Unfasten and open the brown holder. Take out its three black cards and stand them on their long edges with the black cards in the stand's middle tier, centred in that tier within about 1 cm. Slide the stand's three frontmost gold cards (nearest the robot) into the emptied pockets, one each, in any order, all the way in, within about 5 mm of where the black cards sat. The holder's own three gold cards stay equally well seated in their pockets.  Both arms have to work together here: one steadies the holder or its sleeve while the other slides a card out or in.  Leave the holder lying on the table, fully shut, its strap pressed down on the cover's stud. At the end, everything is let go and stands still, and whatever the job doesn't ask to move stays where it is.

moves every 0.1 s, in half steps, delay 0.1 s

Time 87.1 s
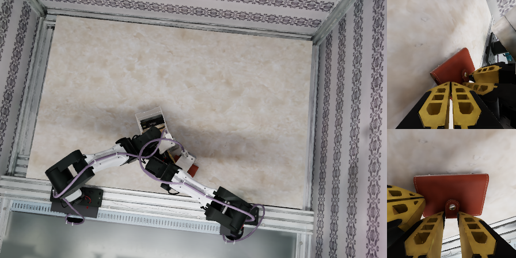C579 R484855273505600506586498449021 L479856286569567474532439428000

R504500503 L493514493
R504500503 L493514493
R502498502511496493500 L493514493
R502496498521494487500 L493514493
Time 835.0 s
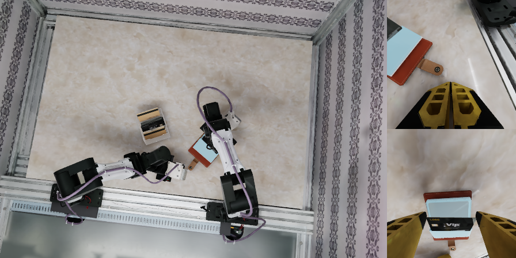C579 R523851311508600502572496430084 L488859278571569485475505403000

R482500488495502511500 L469536490496500519500
R483502490495502509500 L469536490496500519500
R485502492495502509500 L471536489496500519500
R489502491495502507500 L471536489496500519500
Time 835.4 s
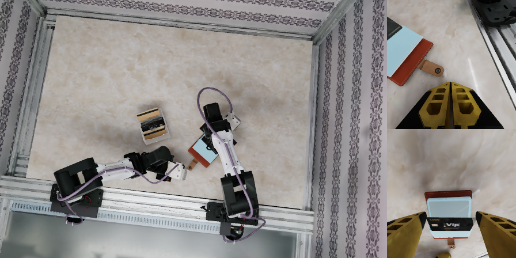C579 R522850310506600502572497430084 L488859278571569485475505403000

R493500493 L471536489496500519500
R497500494 L469536490496500519500
R499500494 L471536489496500519500
R502500496 L471536489496500519500
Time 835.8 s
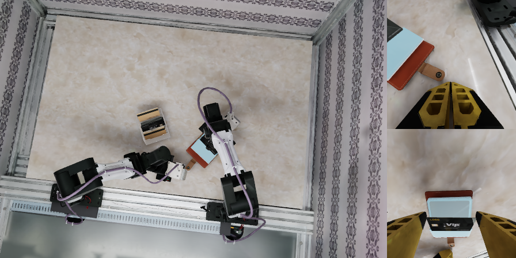C579 R521850310503600501571499430084 L488859278571569485475505403000

L471536489496500519500
L471536489496500519500
L471536489496500519500
L471536489496500519500
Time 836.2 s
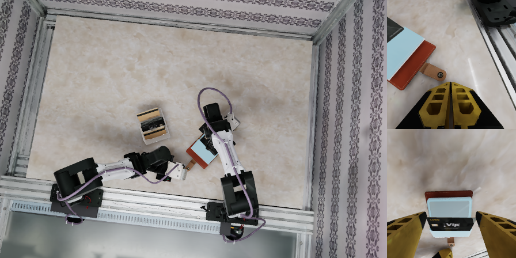C579 R521850309503600500571498430084 L488859278571569485475505403000

L471536489496500519500
L471536489496500519500
R503498506502498498500 L477524493496500519500
R505494509 L485512496496500519500
R507492511 L490498497496500519500
R510490513 L494488501496500515500
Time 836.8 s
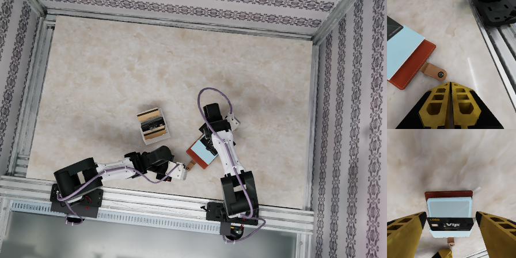C579 R521850309503600500571498430084 L488859278569570484475503403000

R510492513 L496484500497500510500
R510494513504498498500 L496476502501500506500
R510496513 L498468502
R510496513 L498462504
